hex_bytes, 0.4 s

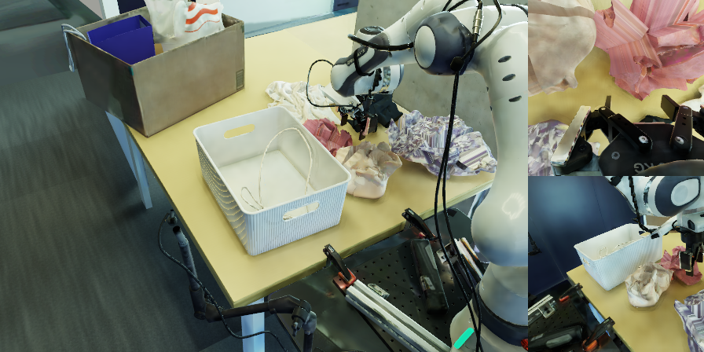R 278 811 1174, -2 100 10, -58 -9 81, 79. Camera 878, 0 65 76, 100 0 0

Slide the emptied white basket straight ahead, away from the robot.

8397EF4B28008008001A3
